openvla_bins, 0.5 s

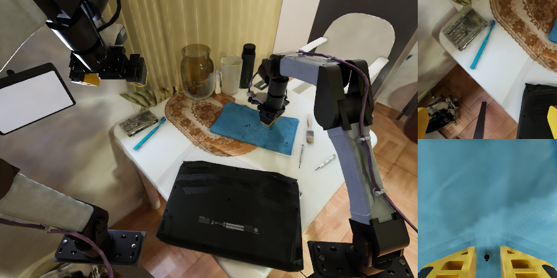R 227 -63 821, 3 68 74, 75 -50 43, 15. L -212 -135 508, 3 27 96, 100 2 -4, 93. Camera 592, -3 -67 -74

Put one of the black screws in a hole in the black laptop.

128 123 123 128 128 128 41 128 128 128 128 128 128 255
